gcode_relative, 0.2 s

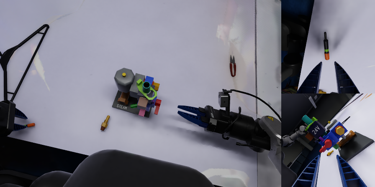R 345 -115 125, 8 100 4, 70 -3 -71, 39. L 196 453 50, 9 -20 -98, 92 40 1, 29. Camera 127 -17 776, 36 8 -93, 22 -98 0

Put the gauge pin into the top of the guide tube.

T1 G91 G1 X0.0 Y0.0 Z0.0 A0.0 B0.0 C0.0 S39.9
T2 G91 G1 X0.1 Y0.0 Z-0.9 A0.0 B0.0 C0.0 S29.0
